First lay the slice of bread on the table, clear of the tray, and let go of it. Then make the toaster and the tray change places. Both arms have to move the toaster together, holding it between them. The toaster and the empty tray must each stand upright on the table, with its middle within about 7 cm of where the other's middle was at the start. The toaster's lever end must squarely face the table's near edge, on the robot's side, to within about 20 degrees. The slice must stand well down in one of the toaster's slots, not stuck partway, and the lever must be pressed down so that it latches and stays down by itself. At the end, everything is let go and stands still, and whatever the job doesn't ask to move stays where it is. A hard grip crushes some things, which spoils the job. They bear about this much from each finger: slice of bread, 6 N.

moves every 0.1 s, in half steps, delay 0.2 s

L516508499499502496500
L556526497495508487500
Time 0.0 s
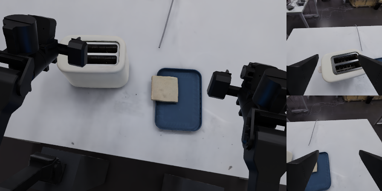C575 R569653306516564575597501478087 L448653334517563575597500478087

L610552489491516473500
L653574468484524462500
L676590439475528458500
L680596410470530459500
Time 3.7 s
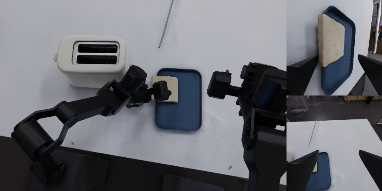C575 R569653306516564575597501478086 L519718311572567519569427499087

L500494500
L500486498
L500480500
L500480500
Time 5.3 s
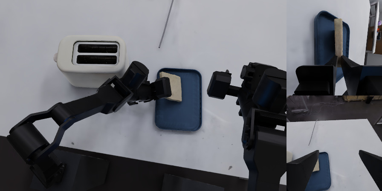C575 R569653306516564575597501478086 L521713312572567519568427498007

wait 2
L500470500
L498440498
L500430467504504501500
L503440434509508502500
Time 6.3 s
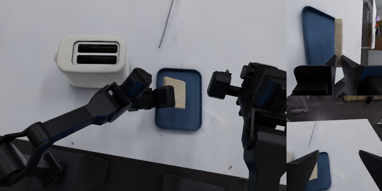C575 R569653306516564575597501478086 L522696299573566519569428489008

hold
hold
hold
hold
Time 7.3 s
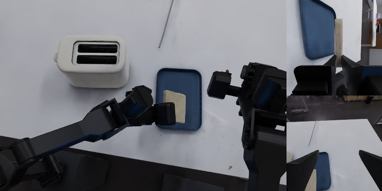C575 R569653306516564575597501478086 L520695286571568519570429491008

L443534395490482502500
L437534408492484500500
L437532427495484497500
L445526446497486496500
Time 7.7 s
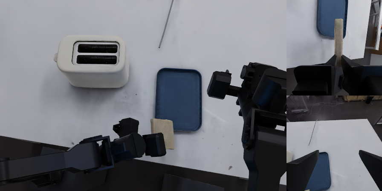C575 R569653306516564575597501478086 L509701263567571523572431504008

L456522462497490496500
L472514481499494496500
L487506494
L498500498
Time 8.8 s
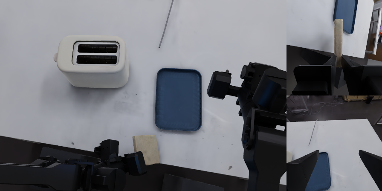C575 R569653306516564575597501478086 L500706254567569528570429510009

L499526494
L497522496
L499522496
L498514498498500502540
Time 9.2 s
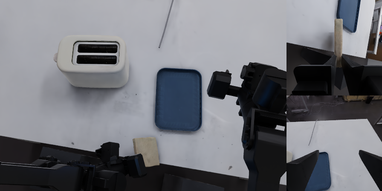C575 R569653306516564575597501478086 L500710253567569528569429509009

L498506500498500502540
L498502500500500500540
L500500500500500500540
L500502500500500500528
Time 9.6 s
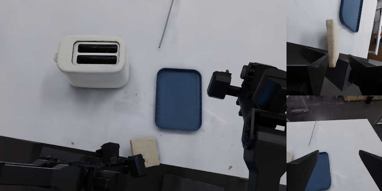C575 R569653306516564575597501478086 L500712253566570527570429510051

L500500500500500500512
hold
hold
hold
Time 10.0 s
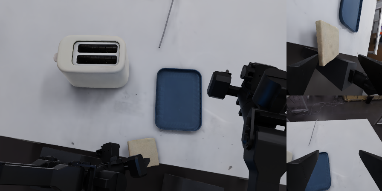C575 R569653306516564575597501478086 L500712253567569528570429510087

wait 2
L500512500
L500524500
L500526500
L502526500
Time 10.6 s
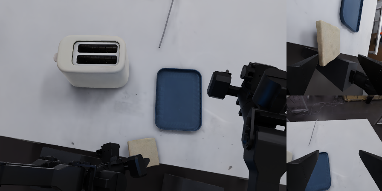C575 R569653306516564575597501478086 L500714253566569528570429510086

L502528500
L500526500
L500526500
L502528500
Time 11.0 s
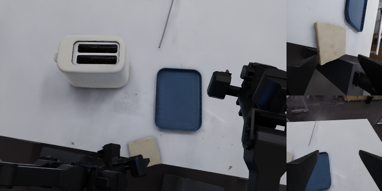C575 R569653306516564575597501478086 L500719253567569528570429510086

L502526500
L490522500
L479518498
L481514498
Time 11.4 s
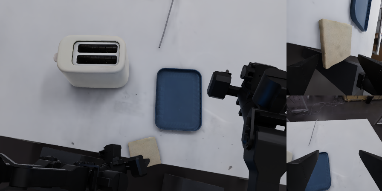C575 R569653306516564575597501478086 L500724252567569527570429510086

L481504498
L475498497
L476498494
L481456496
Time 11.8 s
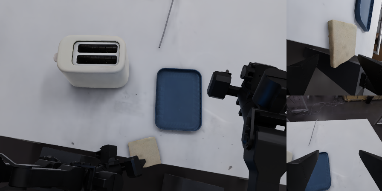C575 R569653306516564575597501478086 L496726252567569527570429510086

L483414495
L485414499500500502460
L494434499500500500460
L498464500509510504472
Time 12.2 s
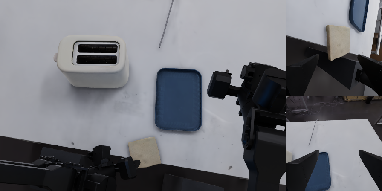C575 R569653306516564575597501478086 L492716251566570527570430510079

L496486501518520509493
L494494501524524510510
L494494499524524508500
L494494499524524510500
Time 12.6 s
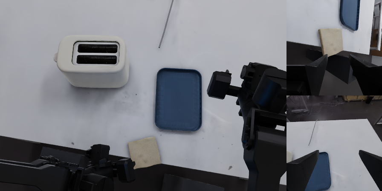C575 R569653306516564575597501478086 L491709251566570527573432498044

L494494501524524510500
L494494501522524510500
L494496501522524510500
L494494499524524510500
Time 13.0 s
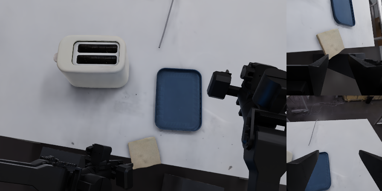C575 R569653306516564575597501478086 L490708251566570527575439475042

L494494499524524510500
L496496499513516506500
L498498500504506501500
hold
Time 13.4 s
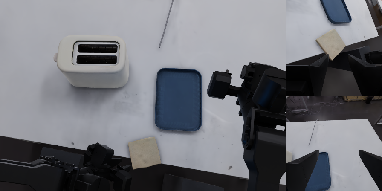C575 R569653306516564575597501478086 L489707251566570526572450452042

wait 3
R498504500498498498500
R490518502493492495500
R479538506486482489500
R467558507480472481500
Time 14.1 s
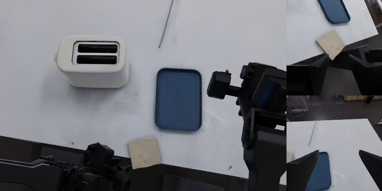C575 R568654306516565575598501479086 L489707251567570526572449453042

R458576504473462477500
R451588499468454474500
R444596495466448472500
R440604485466442470500
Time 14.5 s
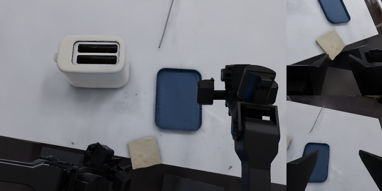C575 R561666307509574567599487501086 L489707251566570526572449453042

R438606475465436468500
R438606465463432468500
R441602457466430470500
R445598450466430474500
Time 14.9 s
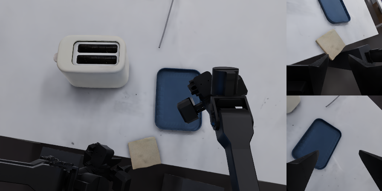C575 R549687303501587549585474546087 L489707251566570526572449453042

R452590444469430476500
R458580443471434479500
R468572443472440481500
R476558448477448484500
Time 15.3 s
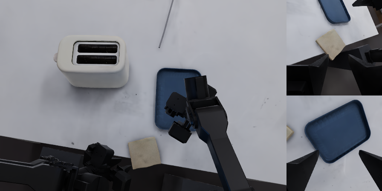C575 R537707291498597524541479589087 L489707251566570526572449453042

R483544456481456487500
R487532466486466492500
R492518479491480496500
R498508492496494499500
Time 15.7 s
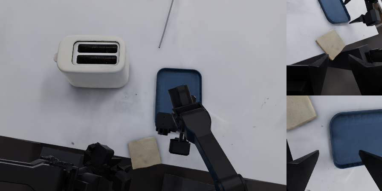C575 R533716283500599511513489599087 L489707251566570526572449453042

hold
hold
hold
hold
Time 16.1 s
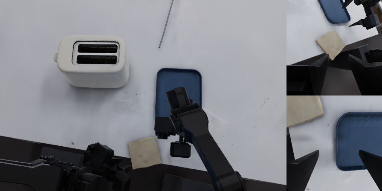C575 R533718281501600508508492599086 L489707251566570526572449453042

R500512500500498500460
R502524502500500500460
R502530500500500498462
R502528500502498498484
